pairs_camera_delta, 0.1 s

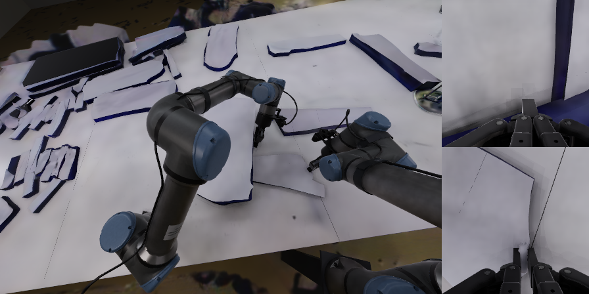R 416 100 719, -17 58 80, 89 -24 37, 9. L 180 -11 810, -18 86 47, -11 46 -88, 0. Camera 747, -10 -48 -87

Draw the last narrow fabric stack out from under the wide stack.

R: position x=+15 y=+0 z=-2 rotation rx=+0.1 ry=+0.1 rz=-0.1 grip=-9 | L: grip=-1
